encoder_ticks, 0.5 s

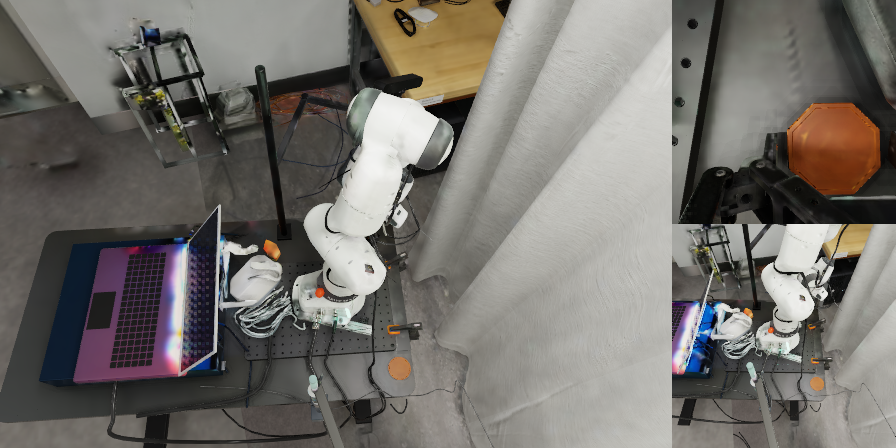R joints 31 17 32 -168 33 169 18, 76 234 8, -33 -6 -94, -19 98 0, 79. Camera -46 -470 1351, 3 49 -87, 100 -6 0
2405,2245,2407,135,2426,3974,2255,79

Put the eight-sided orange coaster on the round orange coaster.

2404,2233,2412,129,2428,3971,2256,78
